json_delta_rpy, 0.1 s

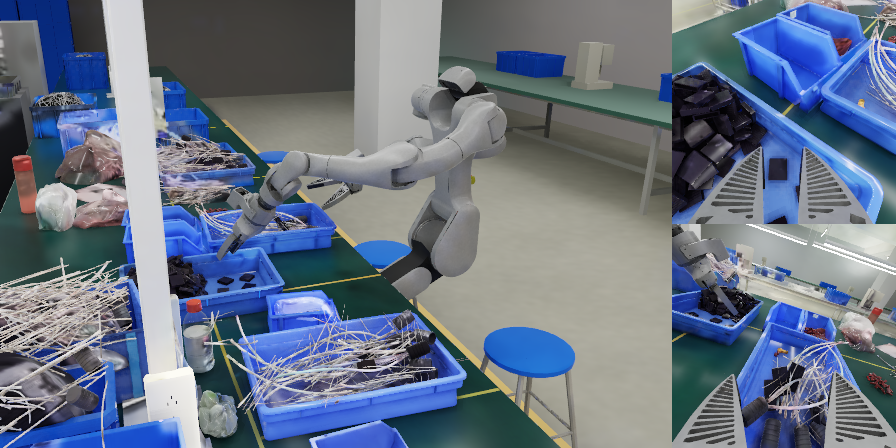R 359 -271 172, 92 -4 -39, 9 -95 30, 118. L 718 -52 100, 40 -50 -77, -78 -63 0, 49. Camera 1009 1682 821, -33 -88 -34, -94 35 0

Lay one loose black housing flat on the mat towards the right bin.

{"left": {"position": {"x": 0.5, "y": 1.8, "z": -5.3}, "rotation": {"roll": -0.1, "pitch": 0.0, "yaw": -0.1}, "grip": 0.42}}
